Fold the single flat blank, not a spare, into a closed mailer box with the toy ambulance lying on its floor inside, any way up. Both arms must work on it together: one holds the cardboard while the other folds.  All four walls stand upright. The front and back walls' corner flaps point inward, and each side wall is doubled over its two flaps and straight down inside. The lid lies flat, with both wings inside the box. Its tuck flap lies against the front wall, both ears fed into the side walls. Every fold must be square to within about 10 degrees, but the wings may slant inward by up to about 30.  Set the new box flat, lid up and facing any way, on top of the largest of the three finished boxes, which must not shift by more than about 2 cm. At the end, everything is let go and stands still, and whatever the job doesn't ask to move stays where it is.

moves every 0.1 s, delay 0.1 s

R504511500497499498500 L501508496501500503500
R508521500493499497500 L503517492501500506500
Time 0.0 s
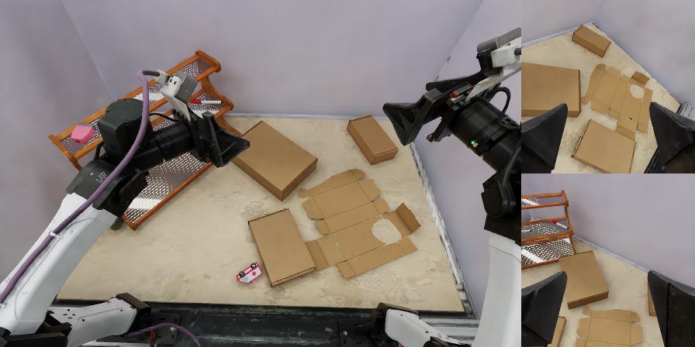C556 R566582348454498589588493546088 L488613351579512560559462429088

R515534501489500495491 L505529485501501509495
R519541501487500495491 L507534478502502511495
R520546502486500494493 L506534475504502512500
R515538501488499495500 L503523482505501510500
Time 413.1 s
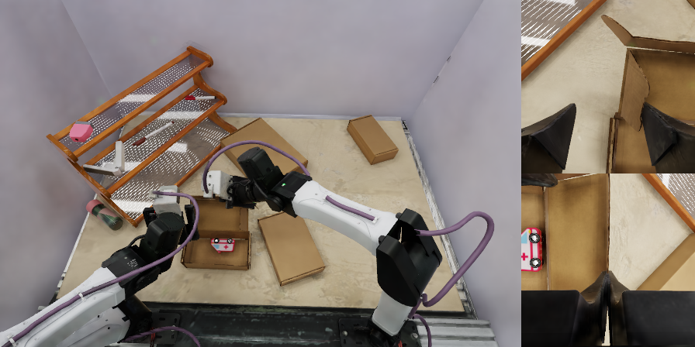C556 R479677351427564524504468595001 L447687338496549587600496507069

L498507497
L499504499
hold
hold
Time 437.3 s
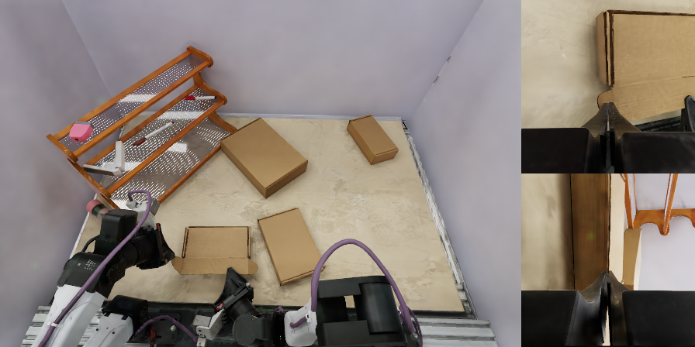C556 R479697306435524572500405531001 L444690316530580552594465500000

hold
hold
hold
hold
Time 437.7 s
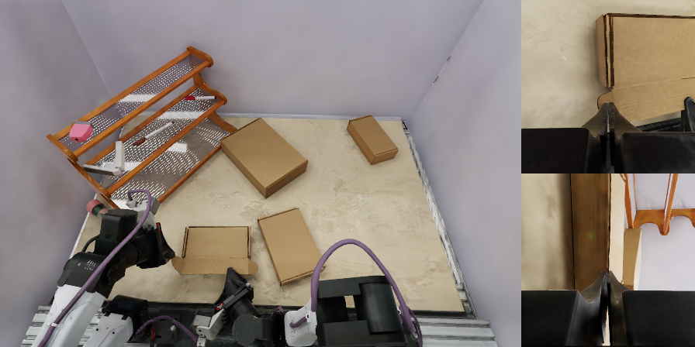C556 R479697306435524572500405531001 L444689316530579553594466499000

hold
L500502499
L500504499
L498509497500501500500
L497511497
L494512496
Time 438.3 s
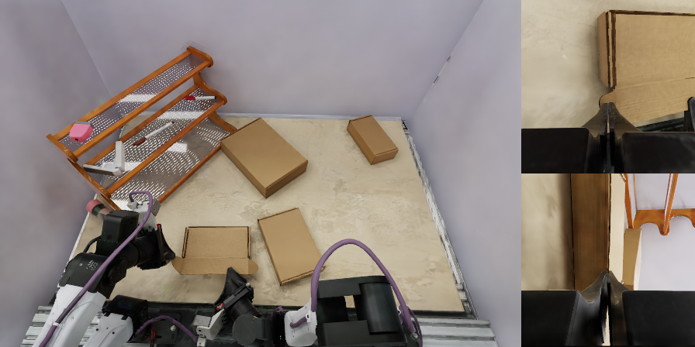C556 R479697306435524572500405531001 L444692315529580552594466500000

L492512497
L492512498
L495512497501503499500
L498512497501503499500
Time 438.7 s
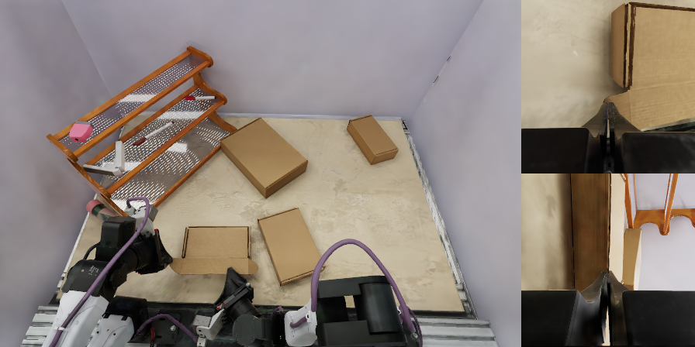C556 R479697306435524572500405531001 L441696315527581553594467502000

L501512497502503499500
L504512498502503499500
L506512498502502499500
L508511499
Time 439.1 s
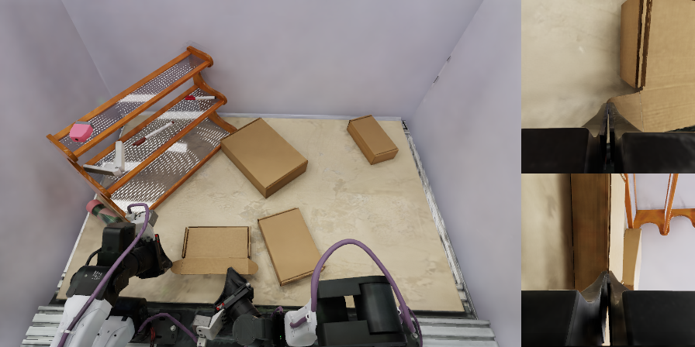C556 R479697306435524572500405531001 L440701313527581552594467503000

L510509499
L507506501
L506503502502498499500
L505502503501497499500
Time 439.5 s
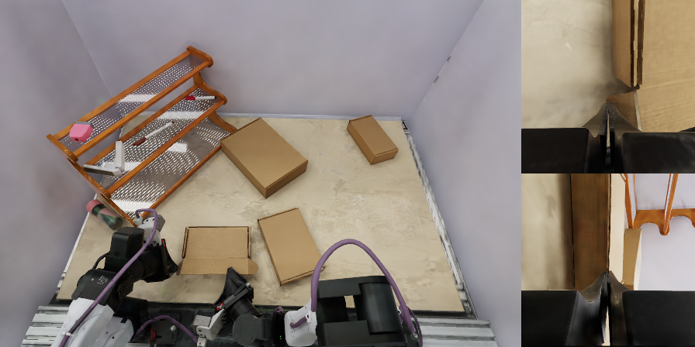C556 R479697306435524572500405531001 L443705312530580552594466499000

L506502502
L505502501
L505502501501499500500
L504502500
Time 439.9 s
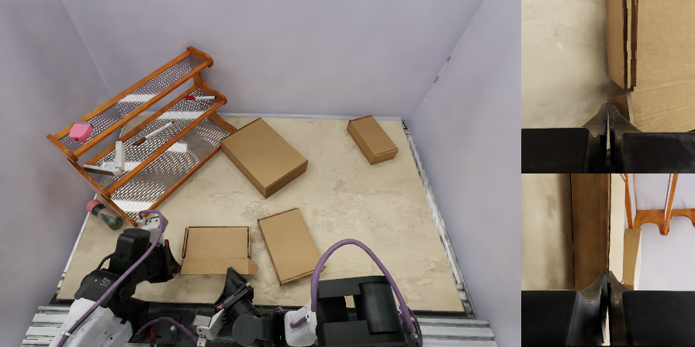C556 R479697306435524572500405531001 L445706312530580552594465499000

L503501500
hold
L499499502
L499499502
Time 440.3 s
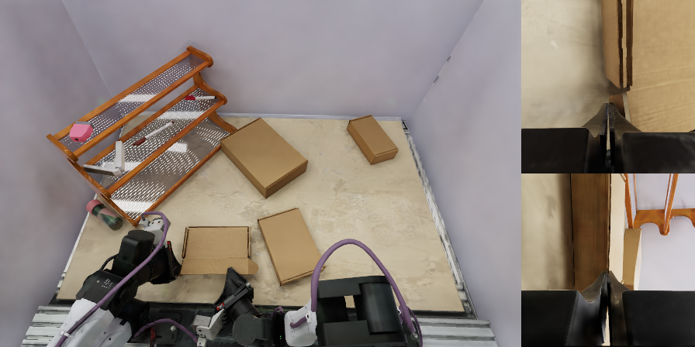C556 R479697306435524572500405531001 L446706311530580552594465499000

L499499502
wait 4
L498500499499502500500
L496499499499503500500
L491496500499504500500
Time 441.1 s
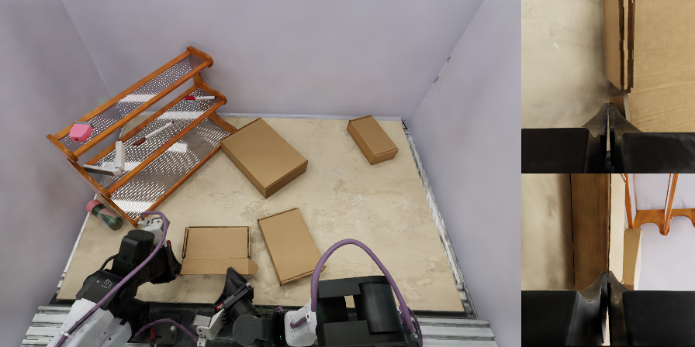C556 R479697306435524572500405531001 L446706312529580553594466500000

L487494500498504500500
L489482500498504500500
L494469501498505499500
L500458504500506499500
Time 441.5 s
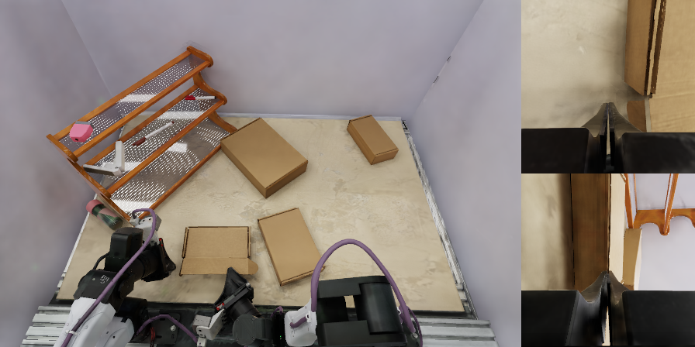C556 R479697306435524572500405531001 L441705313526581553594467504000

L501457506500505498500
L505470507500502498500
L509482508499501498500
L521492513499501498500
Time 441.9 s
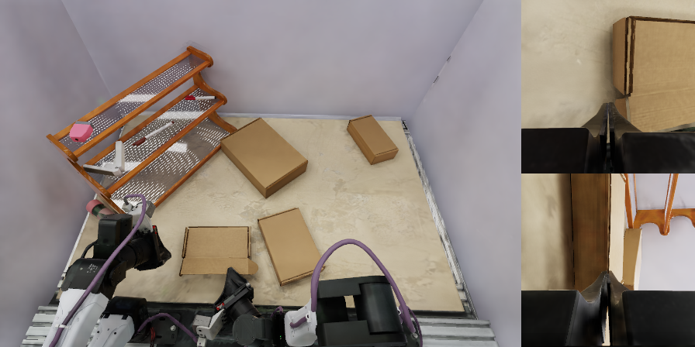C556 R479697306435524572500405531001 L440694317526579556594467502000

L530494521501500498500
L535494528502499498500
L534492533504497498500
L525491530505496498500
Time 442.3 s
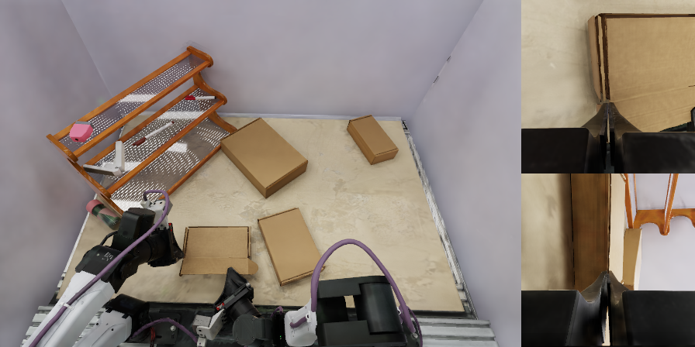C556 R479697306435524572500405531001 L449697319530582549594467498000

L518490525506497498500
L511493518506497498500
L507495514506498498500
R500500500500500500514 L506502509504499498500
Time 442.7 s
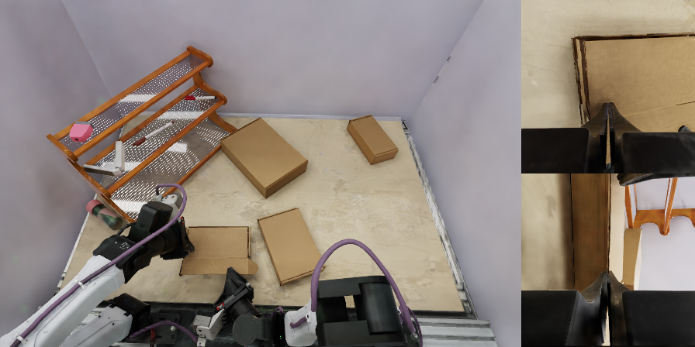C556 R479697306435524572500405531001 L454698323529582549594467499000

R500500500500500500507 L503509506
R500500500500500500519 L502513502
R500500501500501500511 L501513500499500500500
R501500501500501500511 L501507500
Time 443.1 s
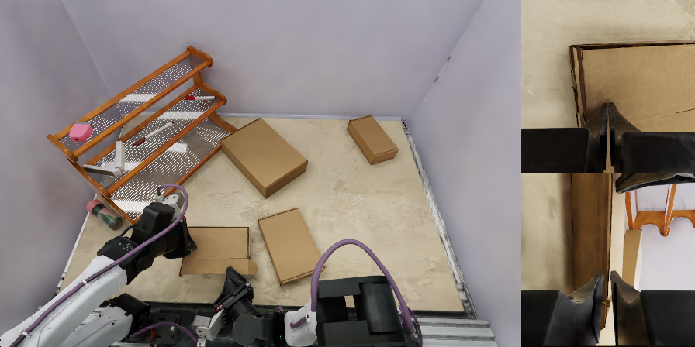C556 R479698306434524572500405532010 L455699325530580552594466499000

L500507498
R504499497 L500508496
R507498493 L499508495497500501500
R511496487500502500500 L499507495497500501500
